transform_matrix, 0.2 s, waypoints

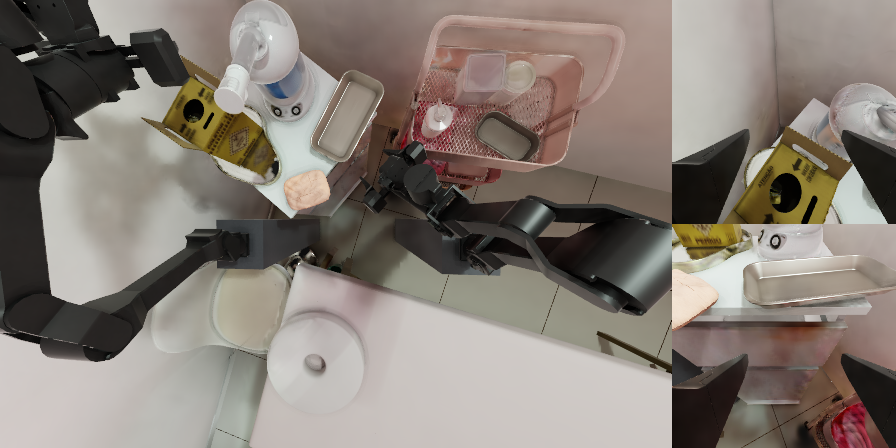R 209 -69 7, 56 64 -53, 75 -66 0, 86. L 347 308 274, 75 -1 -66, -2 -100 0, 85. Camera 75 -37 615, -3 11 -99, 0 -99 -11
right matrix: 0.344 0.753 0.561 0.209 0.399 -0.658 0.639 -0.069 0.850 0.005 -0.527 0.007; gripper: 0.086
left matrix: 0.665 -0.016 0.747 0.347 -0.010 -1.000 -0.013 0.308 0.747 0.001 -0.665 0.274; gripper: 0.085

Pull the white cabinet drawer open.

right matrix: 0.314 0.753 0.578 0.220 0.365 -0.658 0.659 -0.050 0.876 0.004 -0.481 -0.006
left matrix: 0.664 -0.015 0.747 0.347 -0.009 -1.000 -0.012 0.308 0.747 0.001 -0.664 0.274
